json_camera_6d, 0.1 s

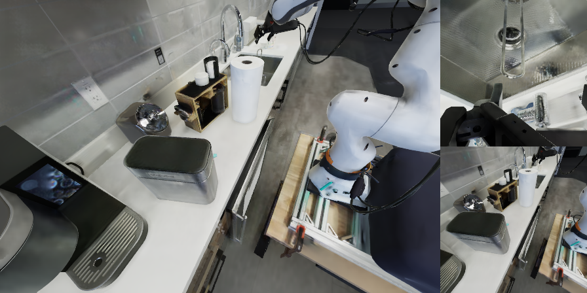R 251 -628 902, -13 19 97, -92 34 -19, 76. Camera 539, -8 -64 -76
{"arm": {"position": [0.251, -0.628, 0.902], "rotation": [0.371, 0.920, -0.127, -0.919, 0.344, -0.192], "gripper": 0.076}}

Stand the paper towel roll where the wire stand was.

{"arm": {"position": [0.245, -0.600, 0.871], "rotation": [0.382, 0.905, -0.186, -0.916, 0.346, -0.202], "gripper": 0.076}}
